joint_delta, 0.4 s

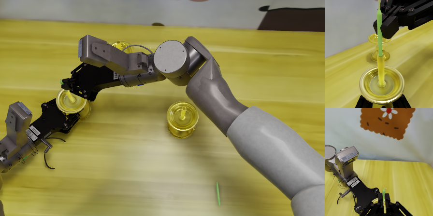R joints 66 -5 -80 -37 46 1 49, 483 256 160, -6 92 -39, 100 7 0, 3. L joints 6 19 -14 -80 -7 -3 -56, 481 263 41, 74 -63 -24, -65 -76 0, 30. Camera 156 33 971, 33 1 -94, 4 -100 0

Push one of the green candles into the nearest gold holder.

R493490497522497485505497 L500500500500500500500490
